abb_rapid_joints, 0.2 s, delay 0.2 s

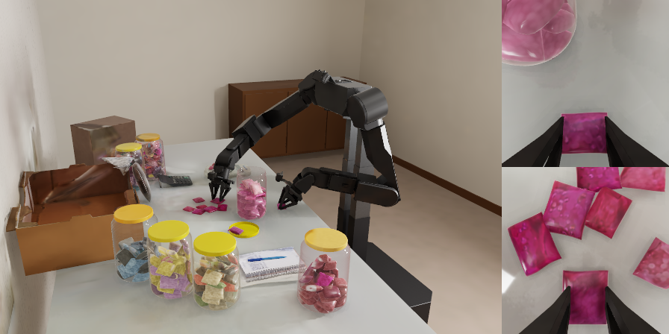R joints -48 28 71 -77 -56 -2 51, 515 -95 13, 34 33 -88, 69 -72 0, 33. L joints -16 -5 -28 116 -5 8 -59, 281 53 13, 61 -22 -76, -34 -94 0, 40. Camera 981 1630 809, -32 -88 -34, -94 34 0
T_ROB_R: MoveAbsJ [-48.3,28.3,71.4,-76.5,-55.9,-2.0,50.8], vmax, fine, tool0;
T_ROB_R: g_MoveTo 33.2;
T_ROB_L: MoveAbsJ [-16.5,-4.6,-28.4,115.9,-5.2,7.8,-58.9], vmax, fine, tool0;
T_ROB_L: g_MoveTo 39.6;

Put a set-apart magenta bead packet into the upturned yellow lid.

T_ROB_R: MoveAbsJ [-48.1,28.4,71.5,-76.7,-56.1,-2.1,51.0], vmax, fine, tool0;
T_ROB_R: g_MoveTo 23.6;
T_ROB_L: MoveAbsJ [-16.6,-4.6,-28.4,115.6,-5.4,7.8,-59.6], vmax, fine, tool0;
T_ROB_L: g_MoveTo 30.6;
